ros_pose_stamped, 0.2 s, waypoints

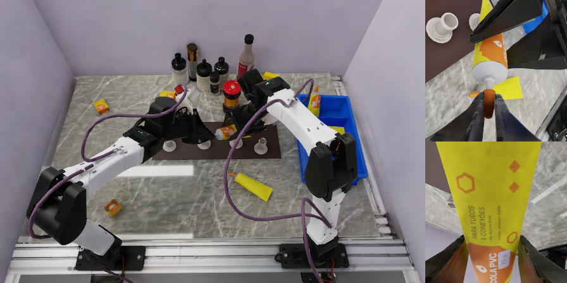R 349 -61 163, 14 28 -95, -89 -38 -24, 41. L 319 4 199, 47 -78 -42, -49 -62 61, 11. Camera -181 1 957, 53 -1 -85, -1 -100 0
right_pose: {position: {x: 0.3490, y: -0.0615, z: 0.1630}, orientation: {x: -0.830, y: 0.534, z: 0.020, w: 0.159}}
right_gripper: {position: 0.0413}
left_pose: {position: {x: 0.3194, y: 0.0035, z: 0.1988}, orientation: {x: 0.833, y: -0.125, z: 0.342, w: 0.416}}
left_gripper: {position: 0.0114}

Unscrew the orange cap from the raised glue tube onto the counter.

right_pose: {position: {x: 0.3468, y: -0.0621, z: 0.1625}, orientation: {x: -0.833, y: 0.531, z: 0.021, w: 0.153}}
right_gripper: {position: 0.0000}
left_pose: {position: {x: 0.3042, y: 0.0225, z: 0.2082}, orientation: {x: 0.832, y: -0.126, z: 0.337, w: 0.422}}
left_gripper: {position: 0.0000}
